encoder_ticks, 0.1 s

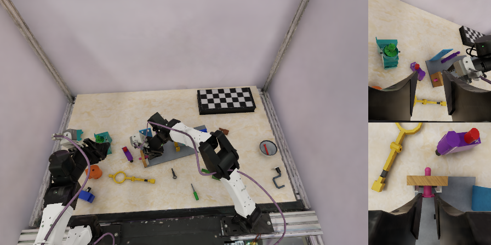R joints 42 129 101 -37 -38 -54, 321 94 59, -18 68 -71, 97 25 -1, 24. L joints 2 40 32 -7 15 -25, 291 259 234, 94 -23 -26, -8 -88 47, 49. Camera -131 -43 983, 56 -3 -83, -6 -100 0
2525,3516,3192,1629,1618,1431,24,2071,2498,2407,1972,2219,1764,49

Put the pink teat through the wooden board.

2527,3515,3193,1626,1624,1437,0,2071,2498,2407,1972,2219,1764,49
